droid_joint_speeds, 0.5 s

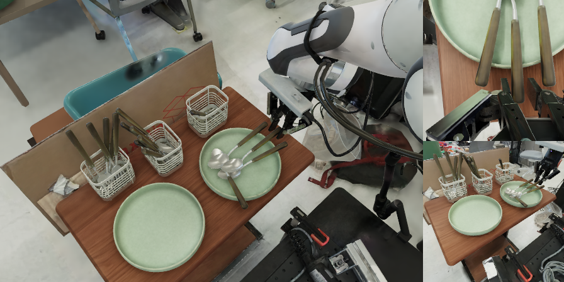R joints -25 33 -4 -110 26 131 45, 541 -223 51, 2 34 -94, 100 -4 0, 27. Camera 236 252 822, 42 -35 -84, -64 -77 0

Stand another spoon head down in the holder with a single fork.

[0.00, -0.04, 0.00, 0.00, -0.02, -0.04, 0.02, 1.00]
